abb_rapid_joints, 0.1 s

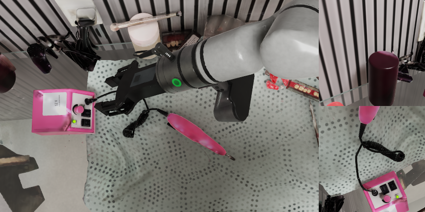R joints 68 84 -151 -87 -69 -29 338, 287 114 148, -4 74 -68, -92 24 31, 44. L joints 13 -114 22 78 106 102 -94, 241 409 97, 75 -34 -57, -40 -92 1, 66. Camera 149 -2 733, 20 5 -98, 1 -100 -5
T_ROB_R: MoveAbsJ [67.7,84.5,-151.1,-87.3,-68.7,-28.7,338.5], vmax, fine, tool0;
T_ROB_R: g_MoveTo 44.3;
T_ROB_L: MoveAbsJ [13.2,-113.6,22.3,77.8,106.3,101.8,-93.8], vmax, fine, tool0;
T_ROB_L: g_MoveTo 65.6;

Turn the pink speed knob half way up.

Stop;
